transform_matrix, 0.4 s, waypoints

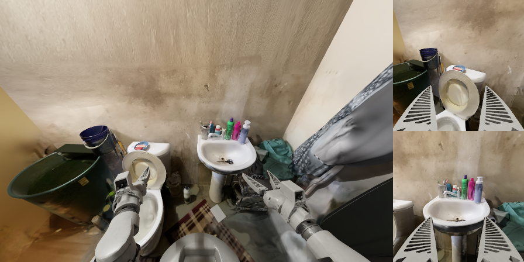R 398 -279 132, 96 13 -26, 14 -99 0, 119. L 398 330 143, 85 40 -34, 42 -91 0, 119. Base. Camera 50 24 619, 84 0 -54, 0 -100 0
right matrix: 0.259 0.137 0.956 0.398 0.037 -0.991 0.132 -0.279 0.965 0.001 -0.262 0.132; gripper: 0.119
left matrix: 0.308 0.422 0.853 0.398 0.147 -0.907 0.395 0.330 0.940 0.003 -0.342 0.143; gripper: 0.119
base: 0.000 0.000 0.000

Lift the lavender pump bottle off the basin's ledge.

right matrix: 0.260 0.137 0.956 0.398 0.037 -0.991 0.132 -0.279 0.965 0.001 -0.262 0.132
left matrix: 0.309 0.421 0.853 0.398 0.146 -0.907 0.395 0.330 0.940 0.003 -0.342 0.143
base: 0.020 -0.001 0.000
